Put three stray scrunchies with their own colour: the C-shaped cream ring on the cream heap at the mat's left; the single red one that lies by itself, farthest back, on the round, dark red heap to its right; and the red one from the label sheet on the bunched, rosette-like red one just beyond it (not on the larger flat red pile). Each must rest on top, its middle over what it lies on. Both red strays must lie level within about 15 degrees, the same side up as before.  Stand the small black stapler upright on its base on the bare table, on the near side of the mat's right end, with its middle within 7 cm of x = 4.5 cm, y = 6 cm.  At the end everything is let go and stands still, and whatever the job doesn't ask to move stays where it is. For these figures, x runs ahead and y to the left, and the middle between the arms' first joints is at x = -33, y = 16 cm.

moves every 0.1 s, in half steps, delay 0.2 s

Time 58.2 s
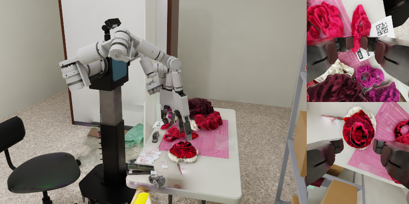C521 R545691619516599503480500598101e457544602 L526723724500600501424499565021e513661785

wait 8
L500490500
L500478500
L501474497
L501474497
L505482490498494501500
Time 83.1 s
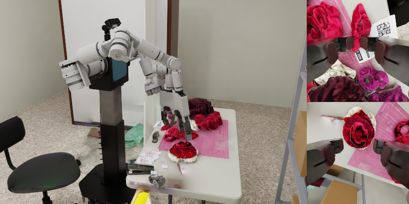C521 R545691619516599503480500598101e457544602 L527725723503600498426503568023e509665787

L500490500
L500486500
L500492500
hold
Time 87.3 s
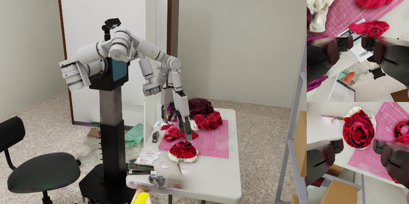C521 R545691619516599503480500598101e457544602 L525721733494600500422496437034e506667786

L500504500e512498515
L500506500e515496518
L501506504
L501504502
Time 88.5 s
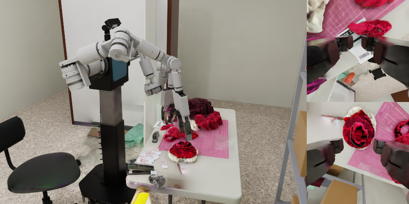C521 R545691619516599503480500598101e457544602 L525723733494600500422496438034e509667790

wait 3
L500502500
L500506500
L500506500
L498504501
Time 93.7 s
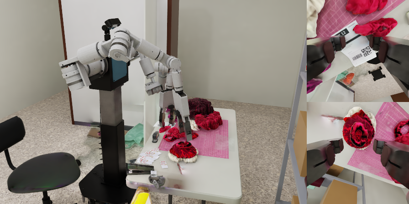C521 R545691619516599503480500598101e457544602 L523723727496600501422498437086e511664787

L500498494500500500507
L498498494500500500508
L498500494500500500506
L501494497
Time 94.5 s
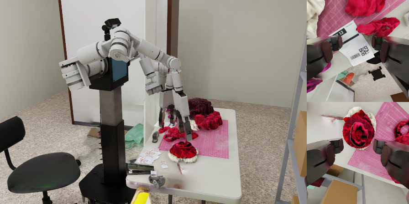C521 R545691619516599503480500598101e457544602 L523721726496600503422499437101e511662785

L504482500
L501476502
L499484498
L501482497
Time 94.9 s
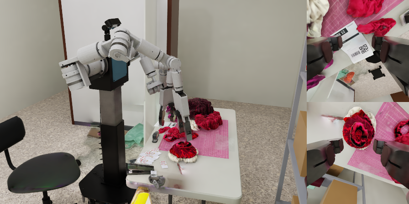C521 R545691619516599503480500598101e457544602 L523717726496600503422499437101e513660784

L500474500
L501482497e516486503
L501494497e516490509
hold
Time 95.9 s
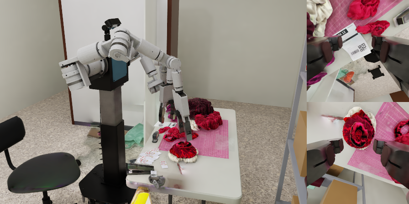C521 R545691619516599503480500598101e457544602 L523712725496600502422498438101e516657782

L491502480498530501500e504494494
L488500474497540499500e505490492
L487500471496548500500e505490492
L484502469496552500500e507488491
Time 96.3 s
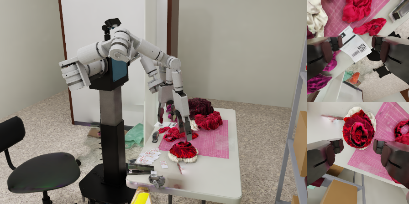C521 R545691619516599503480500598101e457544602 L521712721497600500408497461101e517655781

L482504468497554499500e507486491
L481504466497558497500e508484486
L479502467497560497500e507484489
L478504470497560499500e507484489
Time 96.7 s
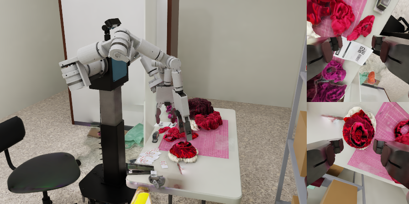C521 R545691619516599503480500598101e457544602 L517713714497600499400497504101e518652779

L481506471497558499500e507484489
L480506473497556499500e507486489
L480506475497552499500e505486490
L483506478497546499500e505486492
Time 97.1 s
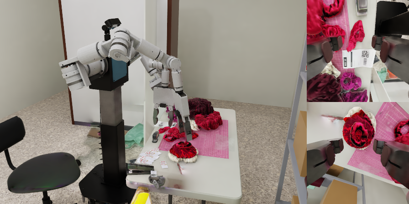C521 R545691619516599503480500598101e457544602 L513714707497600498411498546101e520649777

L486506484499540498500e505488492
L489504487499532498500e504490492
L492502490499524498500e502494495
L494502496500514500500e501496497
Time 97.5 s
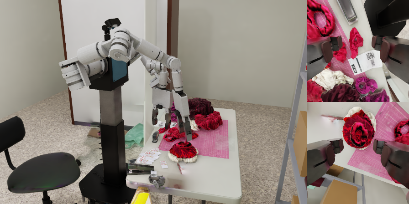C521 R545691619516599503480500598101e457544602 L510715704497600498426500567101e521647776

L497502497e500500500
hold
hold
hold
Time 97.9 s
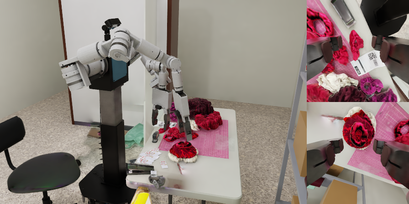C521 R545691619516599503480500598101e457544602 L509716704497600498430499572101e521647775

hold
L500508500499500498490
L497516499501500497490
L497520499502500499489
L499520498502500499491e472526489
L500522500e467532491
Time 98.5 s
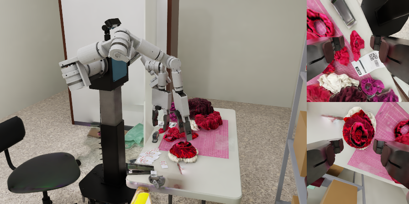C521 R545691619516599503480500598101e457544602 L510718703498600498431500572081e519648775

L490524497
L496516501
L499510503
L495506504e477520496
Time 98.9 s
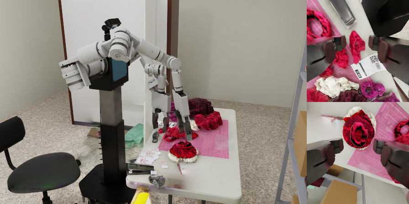C521 R545691619516599503480500598101e457544602 L509722702499600498431500572080e515653774

L493502505e472524493
L483502506500512500500
L479502508500522500500
L486500507500518500500
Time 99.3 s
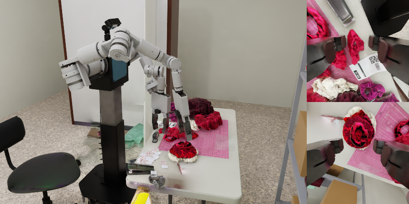C521 R545691619516599503480500598101e457544602 L507723704499600499435500576080e512655774

L488500509500516500500e487514500
L488500509500516500500e483516500
L484502508500516500500
L489502506500512500500
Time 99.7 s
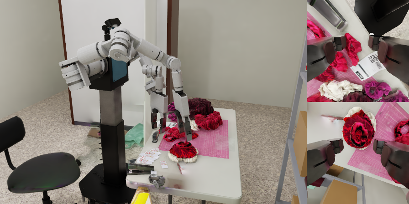C521 R545691619516599503480500598101e457544602 L505724706499600500444499583080e511656774

L492502507500510500500
L492500507500512500500e485514499
L494500507500512500500e482514498
L493502509501510502500
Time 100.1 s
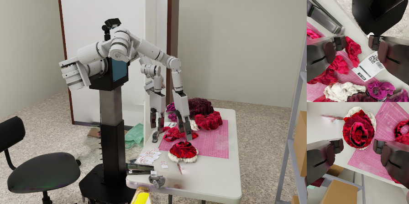C521 R545691619516599503480500598101e457544602 L503724708499600500453500588080e510658775

L493500505500508500500
L495500504500506500500
L496500506500508500500e487512499
L498500505500508500500e482514498
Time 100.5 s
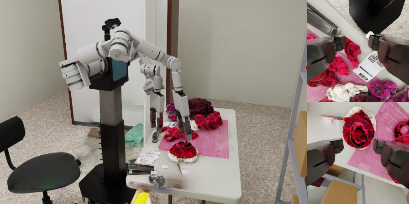C521 R545691619516599503480500598101e457544602 L501723708498600499458500591080e508659775

L493502505
L494500502500504500500
L497500503500506500500
L497500503500506500500
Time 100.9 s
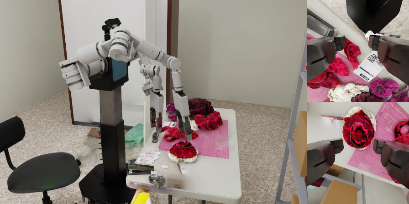C521 R545691619516599503480500598101e457544602 L501724709498600500462500593080e506661775

L497500503500506500500e487510499
L497500503e484512497
L494502502500504500500
L497502503500506500500
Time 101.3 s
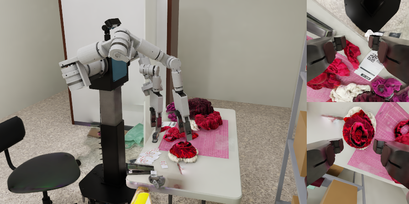C521 R545691619516599503480500598101e457544602 L500724710499600500466499594080e506662775

L497500503500506500500
L500498500
L502498499e488506496
Le485508495
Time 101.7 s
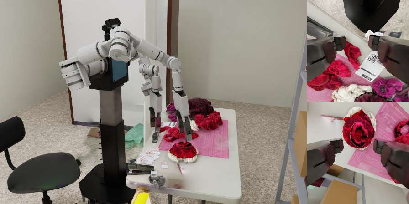C521 R545691619516599503480500598101e457544602 L499723710498600500469500595080e505662775

hold
hold
hold
hold
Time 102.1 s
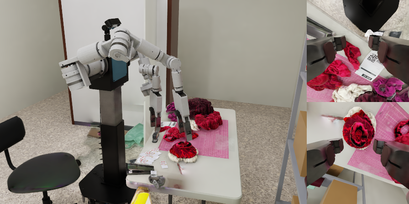C521 R545691619516599503480500598101e457544602 L500723711499600500470500595080e504663774

L502492499
L502484499
L502478499500500500493
L504474499500500500493
L511478500500496500500
L514482503500492500500
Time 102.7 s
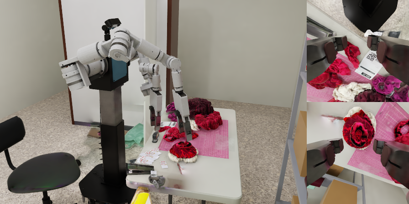C521 R545691619516599503480500598101e457544602 L500719711498600501469499595073e504661772

L518490504500488500493
L523496504499486498493
L525500506499484498500
L525500506500484500500
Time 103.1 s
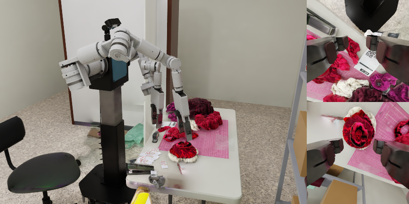C521 R545691619516599503480500598101e457544602 L503717711498600500462499593065e505660772

L525500506500484500493e517494511
L526502507500484500494e517494513
L527502509502484499500
L525500506500484500500
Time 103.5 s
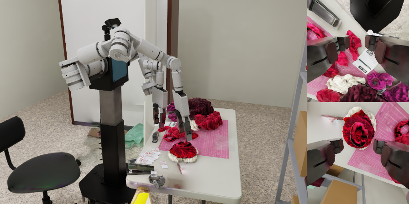C521 R545691619516599503480500598101e457544602 L508717712499600499452500588058e506660773

L523500504500484500494
L522500507502486499494
L514500503500492500500e514494510
L514500503499492498500e517494511
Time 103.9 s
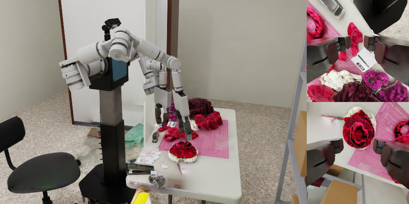C521 R545691619516599503480500598101e457544602 L514717713499600500441500581051e508659775

L519500506501490497500
L517500505500490500500
L509500501500494500500
L507504502500496500495
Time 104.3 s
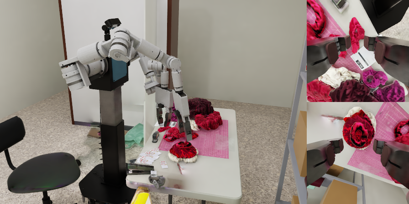C521 R545691619516599503480500598101e457544602 L516717714499600500437500577051e510659776

L510508503500494500495
L510508503500494500500e510496511
L507506502500496500500e512496510
L506506504
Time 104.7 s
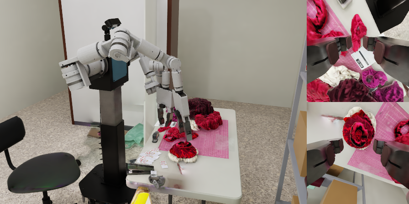C521 R545691619516599503480500598101e457544602 L518718714499600499433500575045e511659777

L501508502
L500508500
L500508500
L501508502
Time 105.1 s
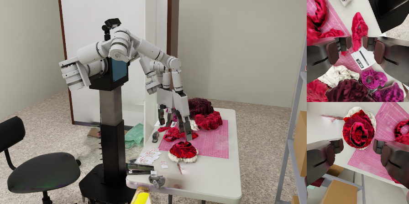C521 R545691619516599503480500598101e457544602 L519719714500600499433501574046e512658778

L501506502
L500504500
L500504500
hold
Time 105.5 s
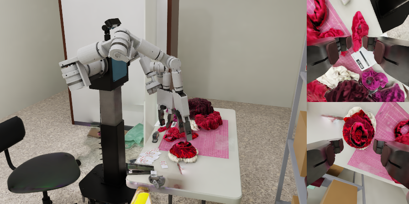C521 R545691619516599503480500598101e457544602 L519720714500600499432501574046e512659779

L500504500
L500506500
L501506502
L501504502
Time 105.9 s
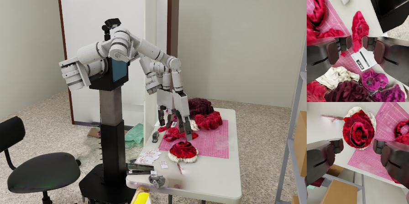C521 R545691619516599503480500598101e457544602 L519721714500600499432501574046e512659779

L500504500
L500506500
L500506500
L500504500
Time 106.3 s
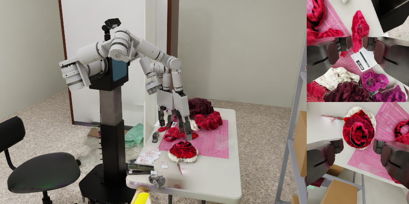C521 R545691619516599503480500598101e457544602 L519722714500600499432501574046e512659780

hold
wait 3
L507502508
L514502514
L508506510500498500492
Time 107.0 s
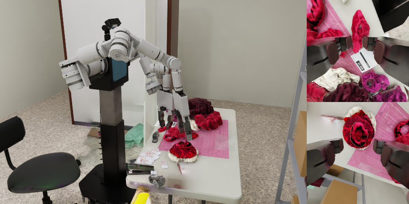C521 R545691619516599503480500598101e457544602 L521723715500600500433500574046e512660780

L503510503500498500492
L500510500500500500492
L500508500500500500493
hold
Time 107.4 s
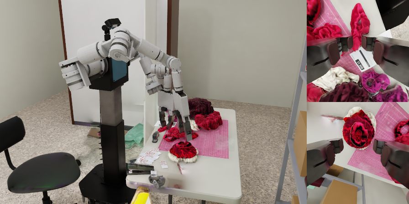C521 R545691619516599503480500598101e457544602 L521724716500600499432500573028e512660782

hold
L495500493500516500500
L491500486500530500500
L489500487502532499500e500494489
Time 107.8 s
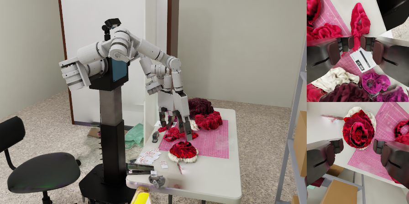C521 R545691619516599503480500598101e457544602 L520725715499600499436500577030e512660782

L489500487500532500500e498494488
L486500484500532500500
L488500485500532500500
L488500485500534500500
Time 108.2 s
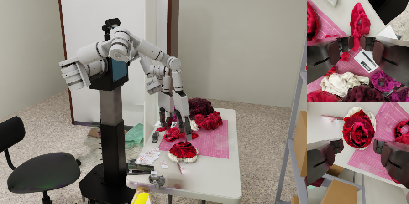C521 R545691619516599503480500598101e457544602 L519725713500600500457500590028e513659781

L487502488500534500500
L493500494500518500500e488506490
L494500496500516500500e483508489
L485502488500526500500
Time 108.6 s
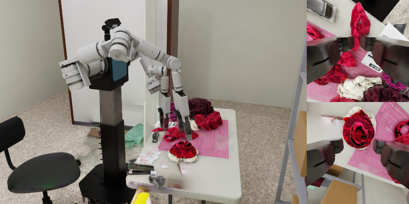C521 R545691619516599503480500598101e457544602 L517725711500600500480500598029e514657779

L493502492500518500500
L493500494500518500500
L491500493500524500500
L493500494500520500500e486506490
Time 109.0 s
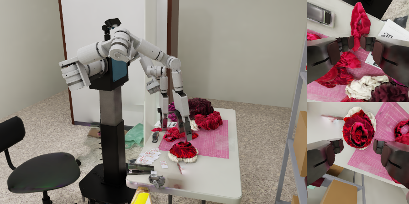C521 R545691619516599503480500598101e457544602 L514726709500600500494500600029e513657778

L494500496500518500500e481510490
L489502493500518500500
L492500495500516500500
L494500496500514500500
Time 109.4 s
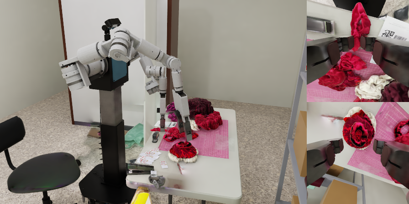C521 R545691619516599503480500598101e457544602 L513726708500600500511500599029e512657777

L495500498500514500500
L495500498500512500500e486508492
L497500497500510500500e482512492
L492500496500510500500
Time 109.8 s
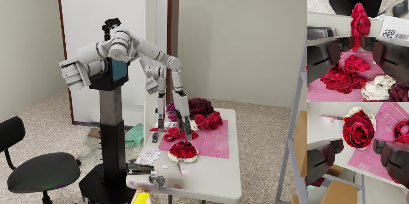C521 R545691619516599503480500598101e457544602 L512725707501600500520500598029e512657776

L495500498500510500500
L495500498500510500500
hold
L497500499500506500500e488508496
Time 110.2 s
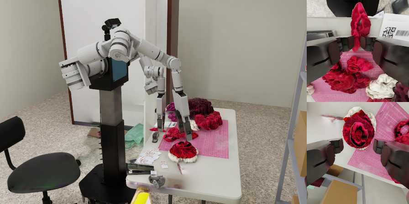C521 R545691619516599503480500598101e457544602 L510726707500600500528500596029e510658775

L497502497500510500500e485510495
L494502496500510500500
L495500498500508500500
L495500498500508500500
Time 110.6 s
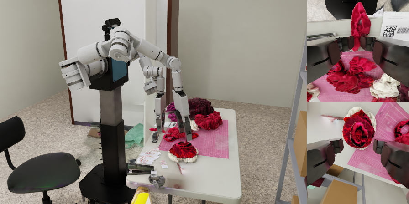C521 R545691619516599503480500598101e457544602 L510725706501600500534500594029e509658774

L496500500500510500500
L497500499500510500500
Le490506497
Le488508496
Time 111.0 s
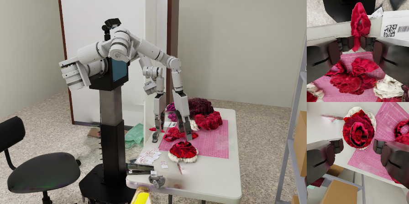C521 R545691619516599503480500598101e457544602 L509726706500600500540500591029e509658774

hold
hold
hold
hold
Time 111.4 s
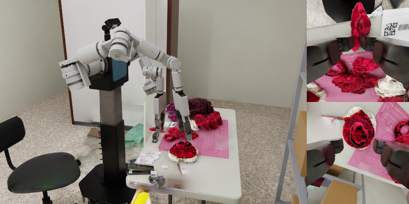C521 R545691619516599503480500598101e457544602 L509726706501600500541499591029e508659774

L498500501
L496500501
L494500502
L494500500
L496500501
L496500501
L494500502e484510497
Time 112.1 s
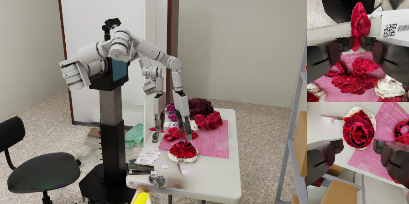C521 R545691619516599503480500598101e457544602 L509726706501600501541499591029e507659773

L494500502e482512496
L491500499
L494500500
hold
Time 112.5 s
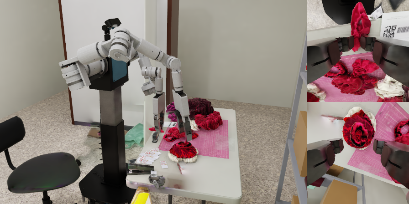C521 R545691619516599503480500598101e457544602 L508726707501600501541499591028e506660773

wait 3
L500500500500500500510
L500498500500500500510
L502488499500500500509
L502478499500500500505
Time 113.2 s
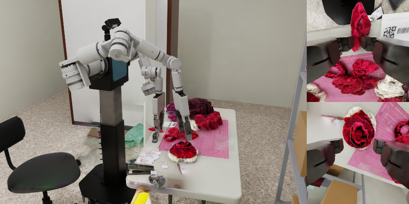C521 R545691619516599503480500598101e457544602 L507726707501600501541499591037e505661773

L498474501498500501505
L496474501498500501505
L492476503500498500505
L487478505501498502507
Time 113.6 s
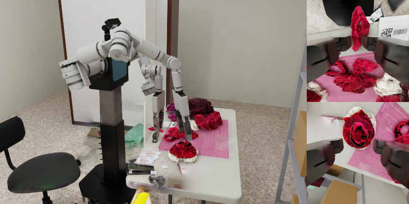C521 R545691619516599503480500598101e457544602 L506721708500600501541499591048e505660771

L481486507501496504500
L480494509501492504500
L476498511501492504506
L476500511501494504506e502504506
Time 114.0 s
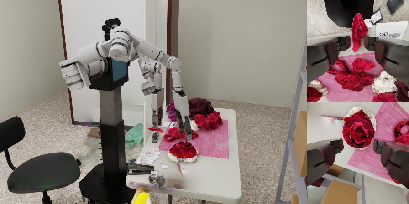C521 R545691619516599503480500598101e457544602 L503718709498600502538499593052e504659769

L476500511501494504500e505502507
L479500512501492504500
L479500512501492504506
L480500509501494504508
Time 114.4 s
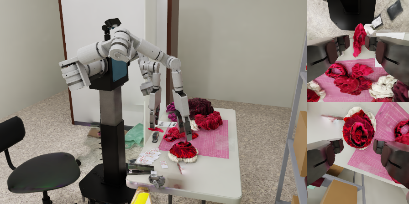C521 R545691619516599503480500598101e457544602 L497717711495600502532500595060e502661769

L487498505
L488498507501496502500e509498507
L484500508501496504500e510498509
L488500507500496504500
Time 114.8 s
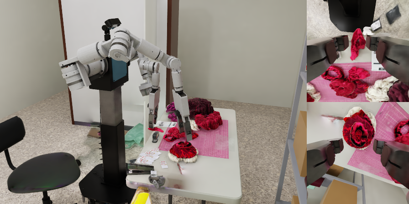C521 R545691619516599503480500598101e457544602 L492717713492600503529500596064e501662770

L493500505
L494504502500498500505
L492508503500498500505
L493508505e507500508
